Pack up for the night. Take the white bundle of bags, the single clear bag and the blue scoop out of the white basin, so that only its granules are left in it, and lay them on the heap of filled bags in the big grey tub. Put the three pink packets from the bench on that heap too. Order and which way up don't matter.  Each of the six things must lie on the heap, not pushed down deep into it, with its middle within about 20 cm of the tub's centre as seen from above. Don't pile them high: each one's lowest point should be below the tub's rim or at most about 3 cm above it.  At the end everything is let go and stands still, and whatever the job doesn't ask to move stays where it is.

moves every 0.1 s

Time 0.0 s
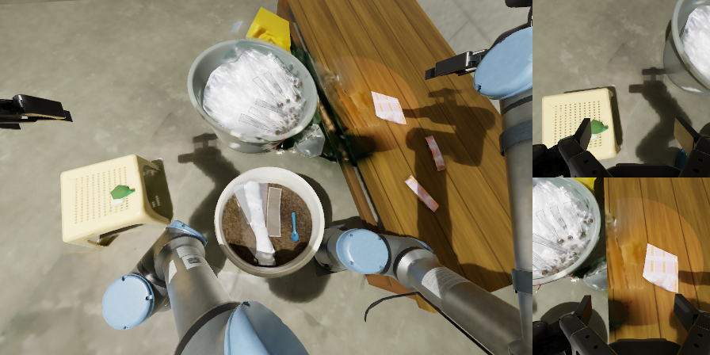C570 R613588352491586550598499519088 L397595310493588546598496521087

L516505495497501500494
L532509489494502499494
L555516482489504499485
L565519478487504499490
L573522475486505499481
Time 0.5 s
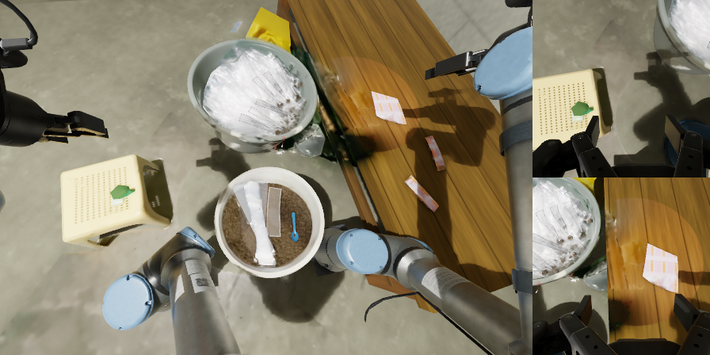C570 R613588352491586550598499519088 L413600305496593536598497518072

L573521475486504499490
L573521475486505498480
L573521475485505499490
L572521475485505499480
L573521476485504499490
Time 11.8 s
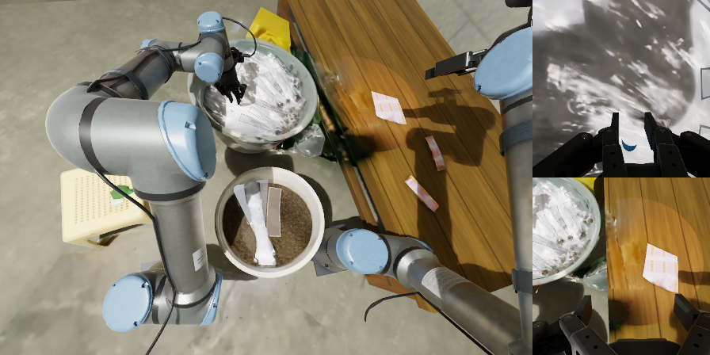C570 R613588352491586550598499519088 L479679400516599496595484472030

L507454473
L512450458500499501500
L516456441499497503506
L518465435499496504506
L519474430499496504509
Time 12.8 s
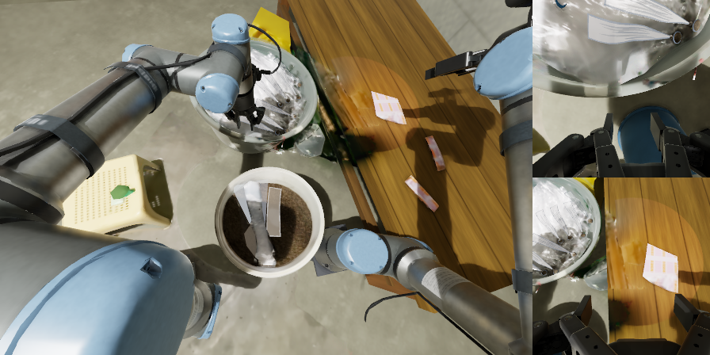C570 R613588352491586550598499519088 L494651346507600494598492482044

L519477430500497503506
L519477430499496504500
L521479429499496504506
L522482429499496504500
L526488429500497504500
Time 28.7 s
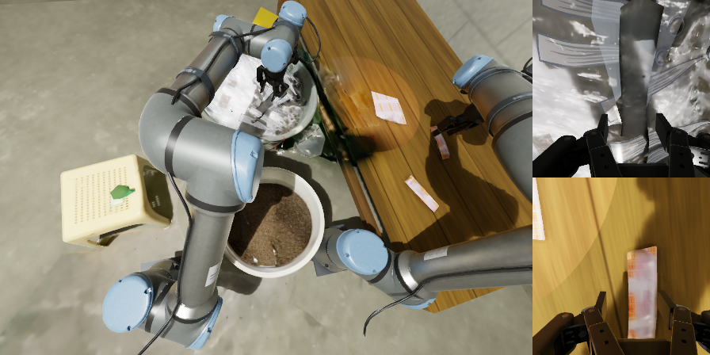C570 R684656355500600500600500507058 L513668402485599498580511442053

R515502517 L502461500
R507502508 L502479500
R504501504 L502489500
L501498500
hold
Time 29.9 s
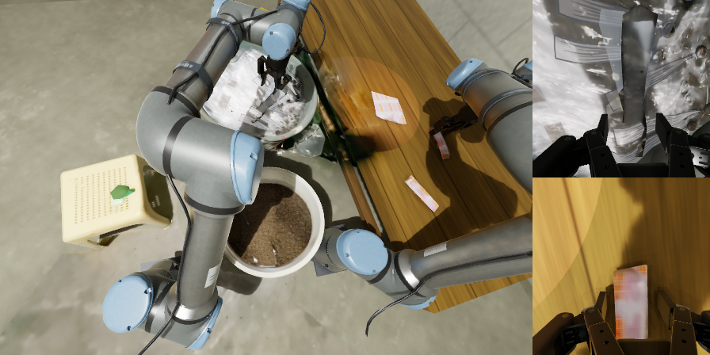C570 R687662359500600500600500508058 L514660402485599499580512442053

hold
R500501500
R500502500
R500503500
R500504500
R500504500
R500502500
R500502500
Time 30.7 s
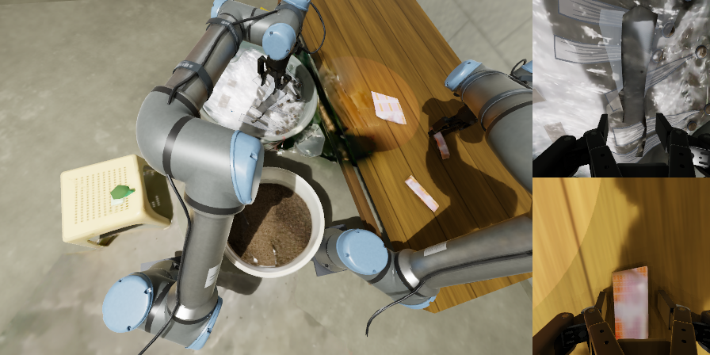C570 R687663359500600500600500508058 L514660402485599499580512442053

hold
R500502500
R499502500
R499503499
R500500500
hold
R500499500
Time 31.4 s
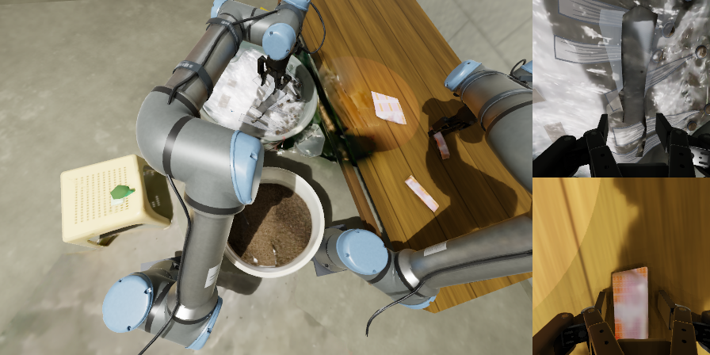C570 R687664359500600500600500508059 L514660402485599499580512442053

hold
hold
R500497500 L508498496501503498500
R499495499 L516496493501507496500
R499495499501500500460 L528492488502511492500
R499496500501500500460 L534490486503514490500
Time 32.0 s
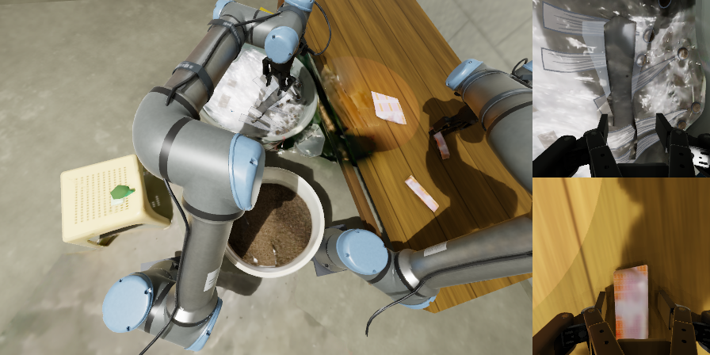C570 R687663359500600500600500508051 L520658399491600502575508435053

R500499500501500500460 L541488482504516488500
R500499500500500500463 L544487481504517488500
R500499500500500500478 L546487481503517487504
R500499500500500500485 L546487481503517487500
R495483501500503500478 L546487481503518487506
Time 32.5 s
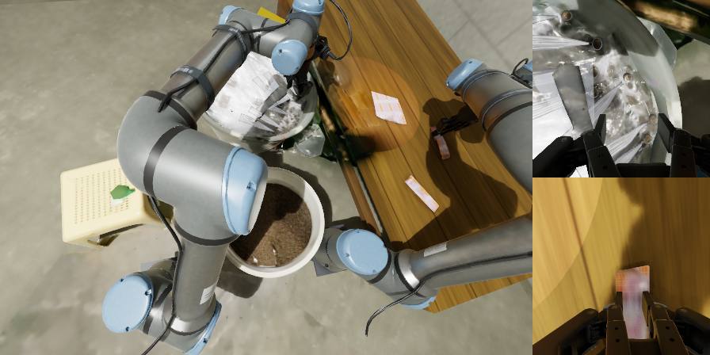C570 R687662359500600500600500507023 L541653391513599507556499417058

R489468502500507500478 L545486480504518487500
R468466505499522501478 L545486480504518487500
R452477508498534502490 L545487480504517487500
R439489509498543503490 L546487481504517487500
R439494509498543502490 L546487480504517487500
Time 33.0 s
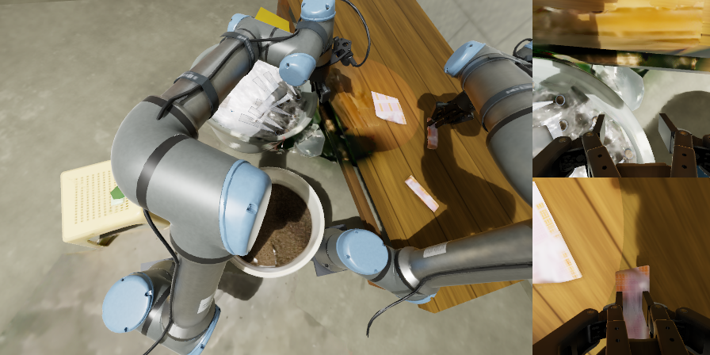C570 R672652361498600499596502471023 L559647383533594507533496406059

R439497509498543502490 L545486480504518487500
R439496510497543502490 L545487480503518487500
R439496509497543503490 L545488481503517487505
R439497509497543503490 L545491482503516488505
R439497509498542503490 L542498485503513491506
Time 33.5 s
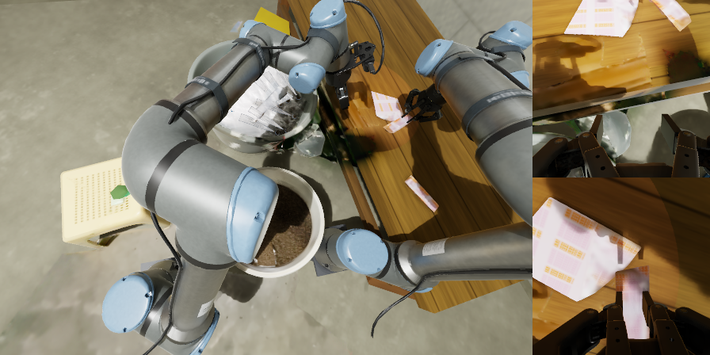C570 R641650366492600498549502413023 L582641374554584500504498400064

R440497509498542502490 L540504488502511493500
R446496508498537502490 L535511492501507495500
R453497507498533502490 L532514494501505496500
R465498506499524502490 L526517497
R474499504499519501490 L523517498
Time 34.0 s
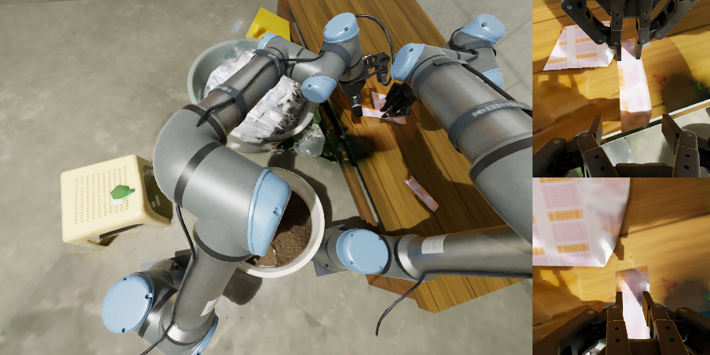C570 R620649369488599500499500400023 L597645370559580497494500400066

R487499502500509500490 L516515499
R494499501500504500490 L513512500
L507507500
L503504501
L500503501
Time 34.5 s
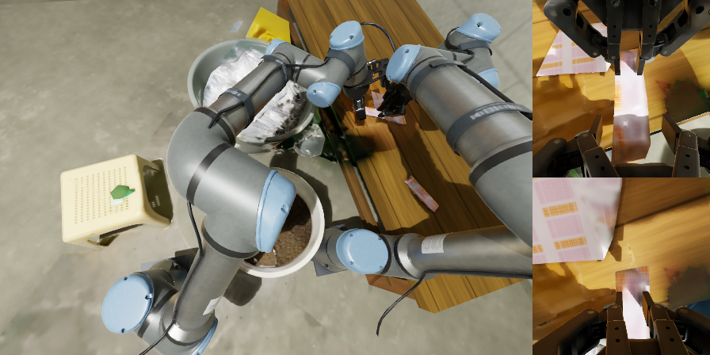C570 R617649369488599501493500400023 L601648370559580497494500400066

L500503501
L500503501
L500503501
hold
hold
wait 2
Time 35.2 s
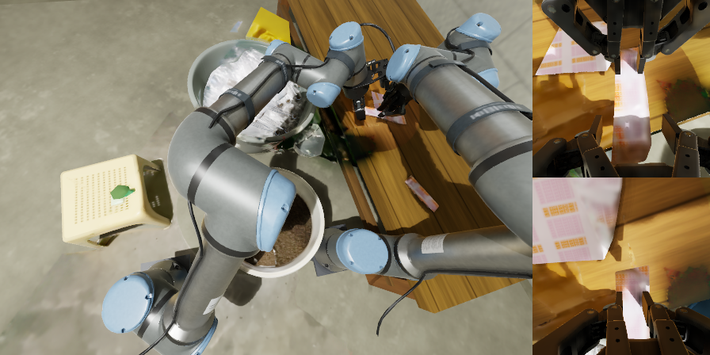C570 R617649369488599501493500400023 L601649370559581496494500400066

L500500500500500500460
L500499500500500500460
L499500500500500500460
L499500500500500500460
L499500500500500500465
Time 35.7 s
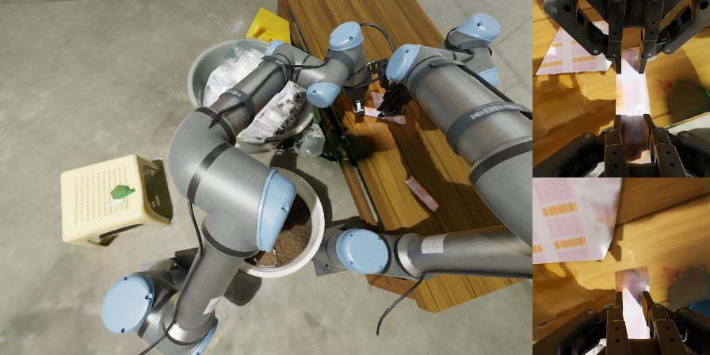C570 R617649369488599500493500400023 L601649370559581497494500400025

L500499499500500500475
R500500500500500500536 L500499499500500500475
R500499500500500500536 L500499499500500500475
R511489495500501500536 L483496501
R522478490500503499528 L467492503
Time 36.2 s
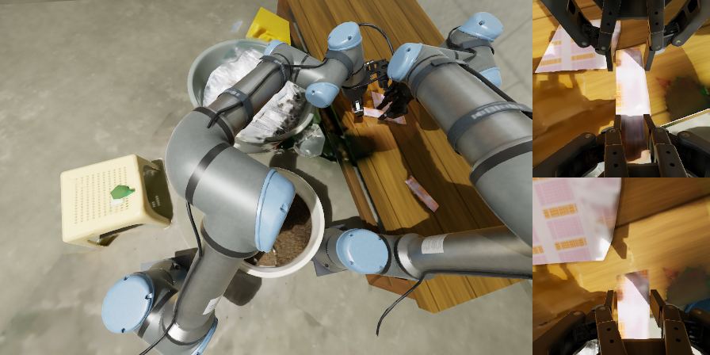C570 R619647368488599501492500400048 L598648370559581496494500400025

R533479466499511498517 L442491510500497500490
R535488445499518498505 L432493516501494499490
R535500428498524497500 L424499524501489499490
R532504426498525497500 L426502528502487498490
R530508426498526497500 L427506532502485499490
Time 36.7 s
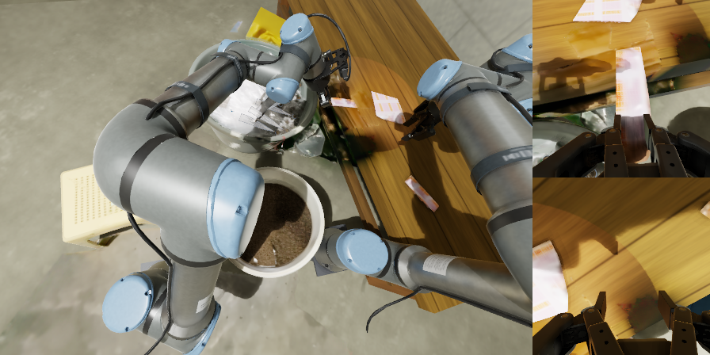C570 R633643346492600501466498406059 L570647377560580504505501400025

R529508426498525497500 L427507534502485499490
R529509427498525497500 L428508535502484499490
R529509426498525497500 L428509535502484498490
R529513426498524497500 L428509534502484498490
R529516428499522497500 L427509534502484498490
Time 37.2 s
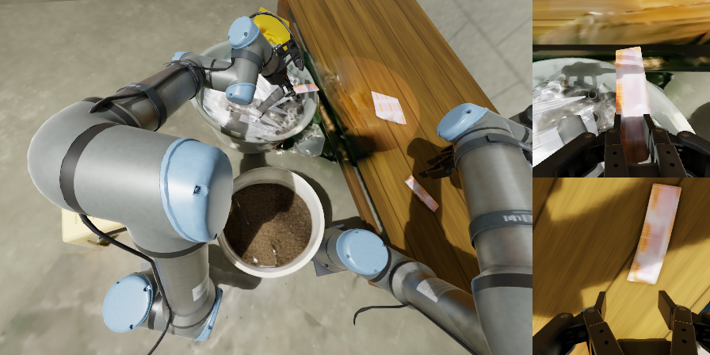C570 R648648310498600501430499429059 L534652394558578522532503405025

R525520438499518498500 L429513533502484498490
R521522446499515498500 L429518533502484499490
R514519462499510499500 L437533529502484499490
R511515471499507499500 L443547525501485499490
R505507485500503500500 L458554518501488499490
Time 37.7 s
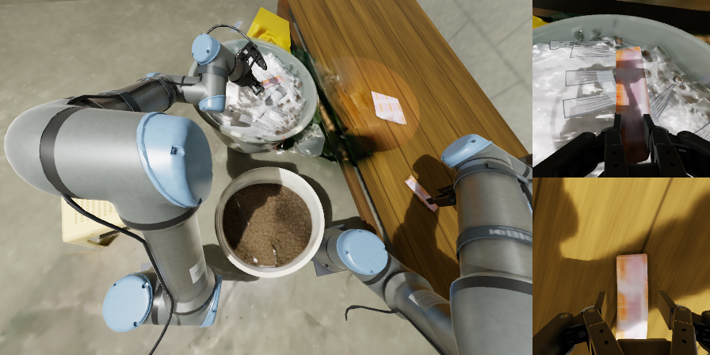C570 R656656290500600500418500443059 L505665407552576538554505416025

R502504493 L467552514501490499490
R499501499 L480541508501493499490
L484532506500494499490
L492516503500497500525
L496508501500499500525
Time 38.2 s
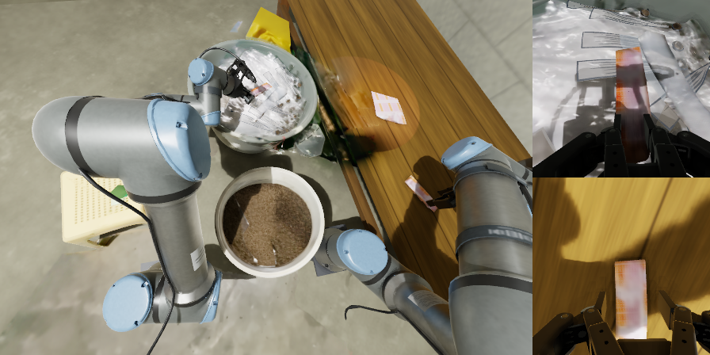C570 R657656289500600500417500444059 L497680410549575544562505422025

L500501500500500500525
L500501500500500500517
L500501500500500500505
hold
hold
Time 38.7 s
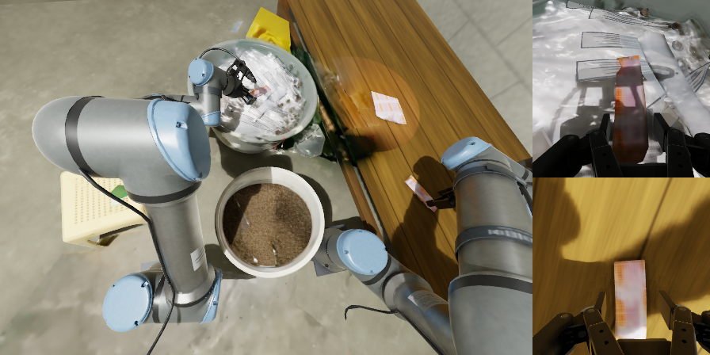C570 R657656289500600500417500444059 L497680410549575544562506421049

hold
hold
R502507497 L498487499
R504513494 L497473497
R504517494 L495457496
R502515497 L494451495
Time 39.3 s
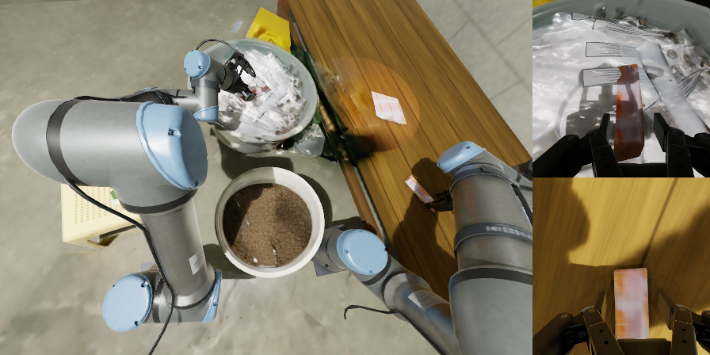C570 R658660288500600500417500444059 L496671409549575544562505421049

R500509499 L494455496
R500504499 L495461497
L498478499
L499489500
L500497501
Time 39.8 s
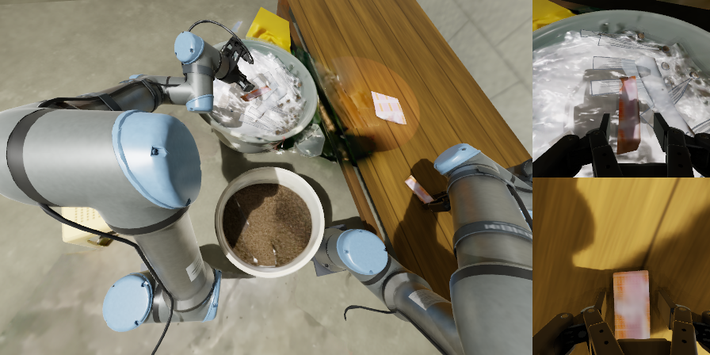C570 R658662288500600500417500444059 L494659408549575544562505421049

L500497501
L500498501
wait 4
R500501500
hold
R500502501
hold
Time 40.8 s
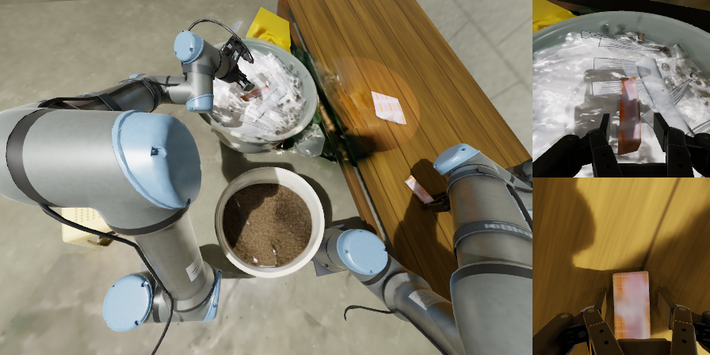C570 R658662288500600500417500444059 L494659408549575544562505421049

R500502500
R500502500
R500502500
R500502501
hold
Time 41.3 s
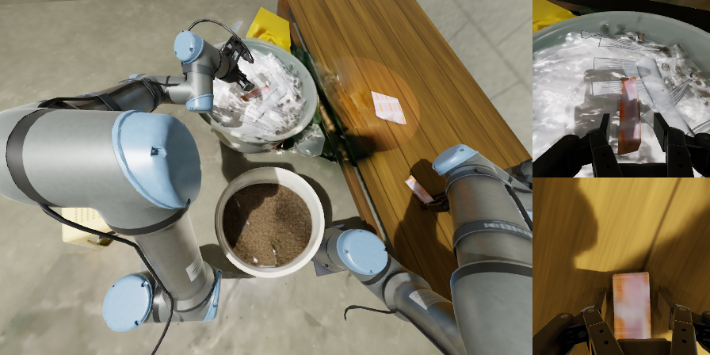C570 R658663288500600500417500444059 L494659408549575544562505421049

R500502500
R500502500
R500502500
R500502501
R500500500
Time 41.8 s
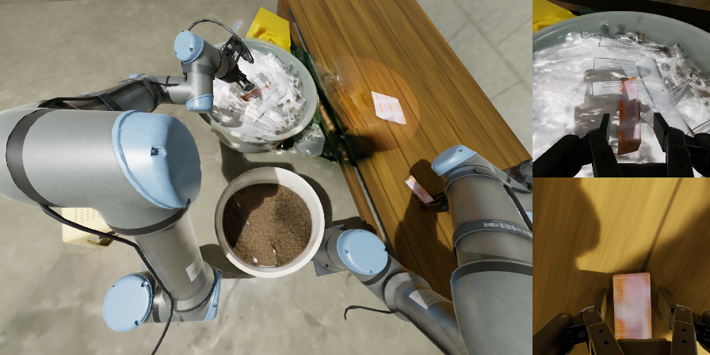C570 R658664288500600500417500444059 L494659408549575544562505421049

hold
R500499500
R500498500
R500497500
R500497501
R500498501
hold
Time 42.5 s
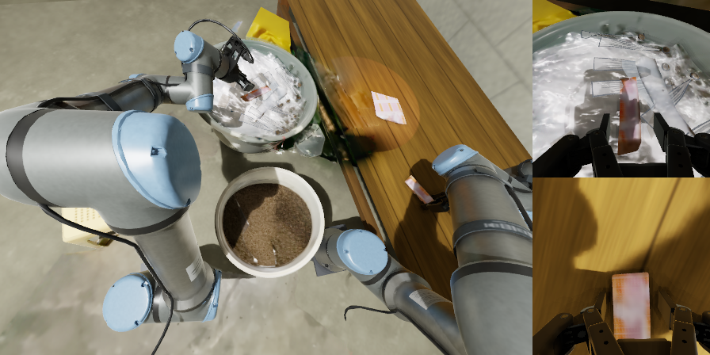C570 R657663288500600500417500444059 L494659408549575544562505421049

hold
R501497501 L510498496499502500500
R501495501 L520495492499504501500
R501496501500500500460 L537492485499508501500
R501498501500500500460 L545490481499510501500
R500500500500500500460 L552489479499512501504
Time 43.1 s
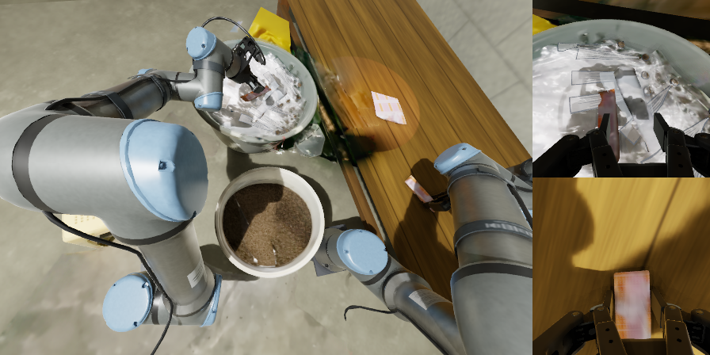C570 R658662288500600500417500444037 L507656403552576538553505416049

R500500500500500500468 L554488478499512501500
R500500500500500500482 L555489478499512501506
R500500500500500500483 L555489477499512501500
R497485505500498500471 L555489478499512501500
R495470510500496500471 L556490478498512501500
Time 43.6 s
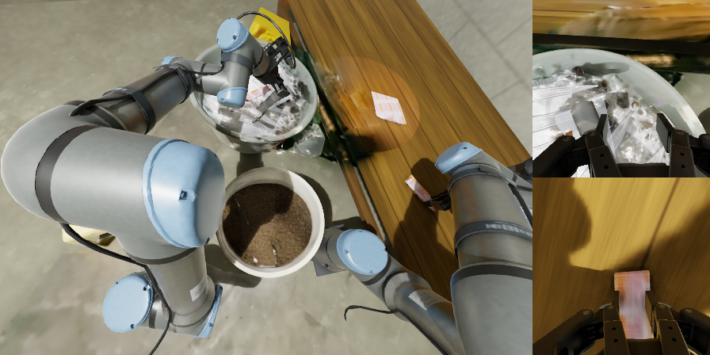C570 R657659289500600500418500443029 L532650393557578526537504407055

R484466535501489501471 L555491478498512501500
R474476556502483502490 L555491477498512501500
R466488572502478503490 L555492477499512501505
R466493572502477503490 L555492477498512501505
R465496572502477503490 L555492478498512501507
